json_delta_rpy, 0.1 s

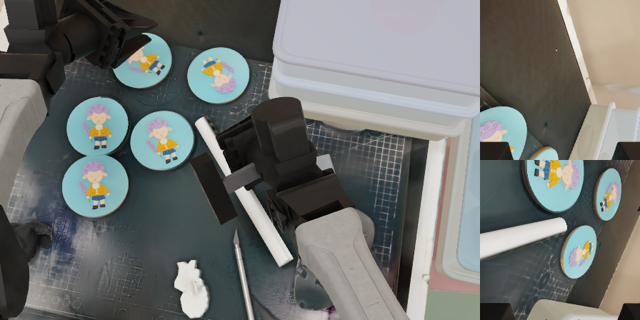R 525 32 85, 54 45 -71, 55 46 70, 30. L 618 235 90, 74 -37 -56, 45 -35 82, 28. Camera 216 16 893, 28 5 -96, 19 -98 0

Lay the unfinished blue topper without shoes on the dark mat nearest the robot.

{"right": {"position": {"x": 1.6, "y": 1.1, "z": -2.3}}, "left": {"position": {"x": 4.8, "y": -9.5, "z": 1.2}, "rotation": {"roll": 0.5, "pitch": -0.2, "yaw": -1.0}}}
